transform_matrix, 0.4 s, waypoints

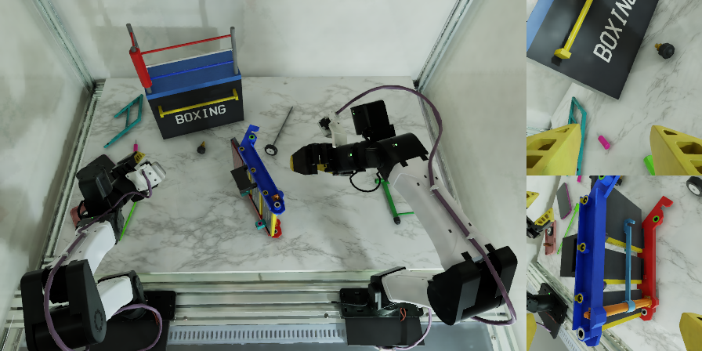R 262 -115 245, 25 72 -65, 36 -69 -63, 92. L 331 289 141, 88 -33 -35, -48 -52 -71, 44. Camera -170 -5 946, 50 -1 -87, -1 -100 1
right matrix: 0.900 0.360 0.246 0.262 0.079 -0.690 0.719 -0.115 0.428 -0.628 -0.650 0.245; gripper: 0.092
left matrix: -0.055 -0.479 0.876 0.331 -0.787 -0.519 -0.333 0.289 0.615 -0.708 -0.349 0.141; gripper: 0.044

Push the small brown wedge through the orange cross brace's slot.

right matrix: 0.901 0.363 0.237 0.261 0.087 -0.687 0.721 -0.115 0.425 -0.629 -0.650 0.245; gripper: 0.093
left matrix: 0.538 -0.290 0.792 0.281 -0.447 -0.894 -0.024 0.381 0.715 -0.341 -0.610 0.114; gripper: 0.045
